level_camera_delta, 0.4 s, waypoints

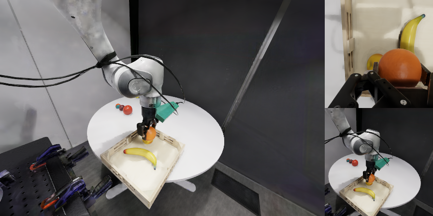R -26 364 390, 2 100 -1, -52 0 -86, 66. Camera 476, 5 47 88, 99 -11 0

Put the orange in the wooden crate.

R594555485501499502461
